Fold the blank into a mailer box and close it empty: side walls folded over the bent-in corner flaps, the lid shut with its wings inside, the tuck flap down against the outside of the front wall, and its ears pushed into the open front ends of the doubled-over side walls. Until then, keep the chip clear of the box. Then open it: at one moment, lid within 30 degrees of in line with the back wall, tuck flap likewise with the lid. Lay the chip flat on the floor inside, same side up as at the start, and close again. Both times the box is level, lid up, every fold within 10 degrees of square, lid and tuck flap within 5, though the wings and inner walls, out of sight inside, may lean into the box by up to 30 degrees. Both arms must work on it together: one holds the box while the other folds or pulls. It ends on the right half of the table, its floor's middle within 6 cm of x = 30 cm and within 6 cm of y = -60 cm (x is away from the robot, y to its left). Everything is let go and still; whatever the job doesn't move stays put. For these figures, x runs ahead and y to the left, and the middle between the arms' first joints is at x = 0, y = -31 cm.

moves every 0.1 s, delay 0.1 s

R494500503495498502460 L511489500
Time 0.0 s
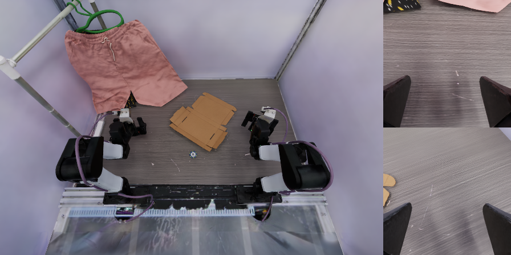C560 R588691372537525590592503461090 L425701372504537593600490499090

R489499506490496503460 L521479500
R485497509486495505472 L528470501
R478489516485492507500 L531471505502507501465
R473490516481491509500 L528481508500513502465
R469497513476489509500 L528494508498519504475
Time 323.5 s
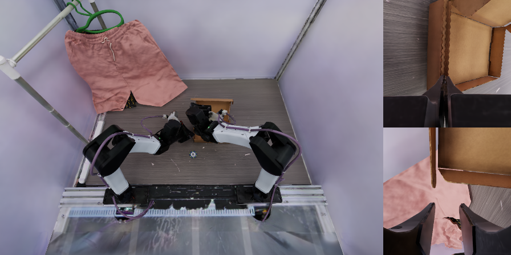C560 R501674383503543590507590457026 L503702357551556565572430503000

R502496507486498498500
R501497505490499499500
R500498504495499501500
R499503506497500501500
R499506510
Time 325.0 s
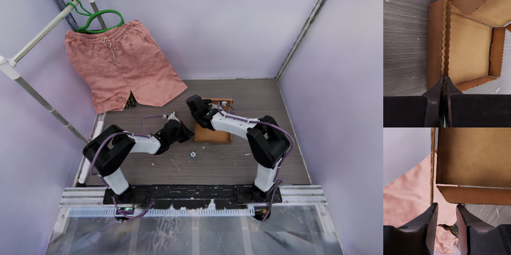C560 R502678390504553584510584447022 L503702357551556565572430503000

R497489507503500503495
R497489507503500502492
R498490506502500502492
R498493504501500502493
R499497502501500501495
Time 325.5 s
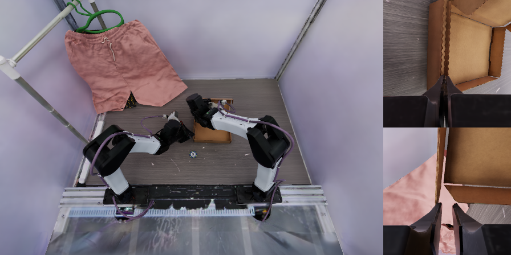C560 R501676392503552586508585448010 L503702357551556565572430503000

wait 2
R501502499
R501502499
R501503499
R501503499
R501502499
R501503499499500499495
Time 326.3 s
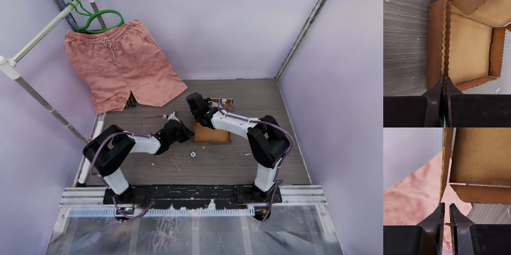C560 R501675392503551586507586449005 L503702357551556565572430503000

R501502499499500499495
R501502499
R501502499
R501502499
R501502499499500500506
R501502499
R501502499
R501502499
R501502499
R501502499
R501502499
hold
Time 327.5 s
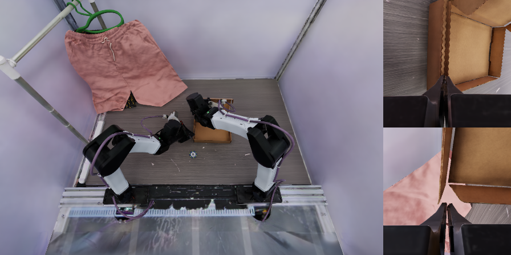C560 R501675392503551586508585449000 L503702357551556565572430503000

hold
R501499497
R501498494
R501496492
R501493490
R500492491
R501491493
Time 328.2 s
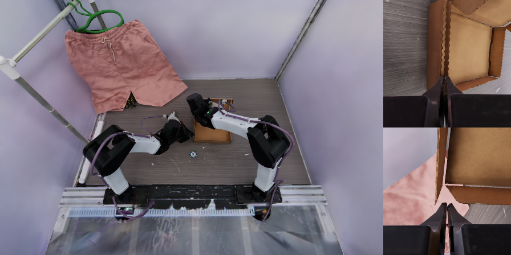C560 R502676391504553585509584447000 L503702357551556565572430503000

R500489494502500501540
R500488494502500501540
R500488495502500501530
R500488495
R499490496
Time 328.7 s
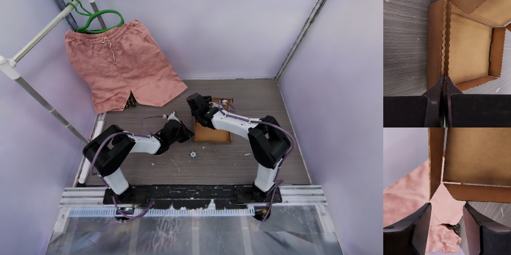C560 R502675391503553585508585447039 L503702357551556565572430503000

R499495497
hold
R502503501
R502503501
R501504504
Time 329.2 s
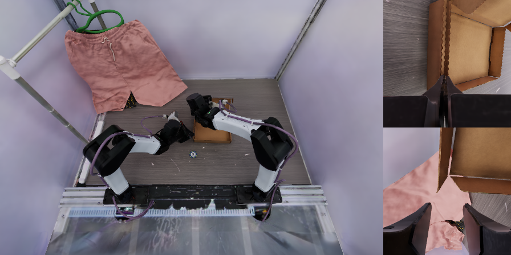C560 R502673390503552586508585448039 L503702357551556565572430503000

R500505507
R500507510
R500508512
R499509514
R498510516
R498508516
R498506518
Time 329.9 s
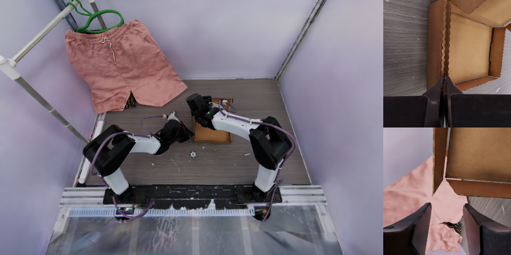C560 R502676390504553585509584447039 L503702357551556565572430503000

R497502519502499502500
R496500518503499502500
R495499516502498502500
R494498514502498502500
R494499513502498502500
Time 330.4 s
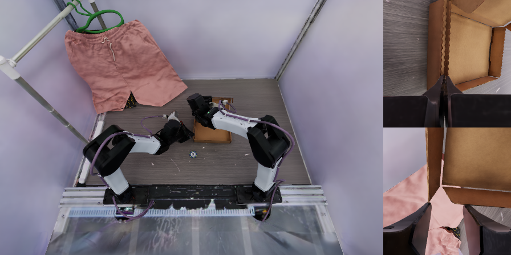C560 R503677392505553585509584447039 L503702357551556565572430503000

R494499513502498502500
R494499513502498502500
R494499511
R495496507
R495494503
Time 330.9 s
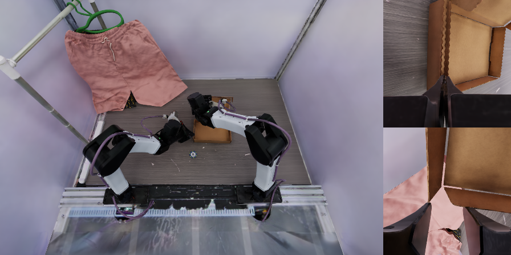C560 R502678395504552585509585448039 L503702357551556565572430503000

R497496501
R499498500
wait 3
R501499495
R502497491499501500500
R501495487
R502493484
R503493485
